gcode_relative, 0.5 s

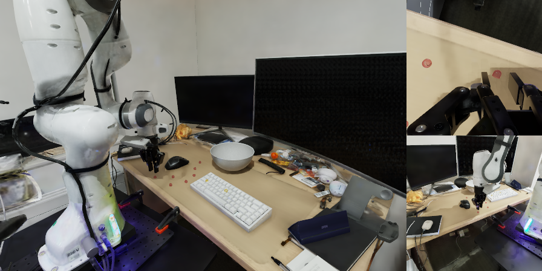R 317 115 53, -1 -1 -100, -9 100 -1, 31. Camera -217 -560 503, 76 56 -34, 58 -81 -4

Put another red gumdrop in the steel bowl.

G91 G1 X0.2 Y0.2 Z-0.7 A0.0 B0.0 C0.0 S30.8
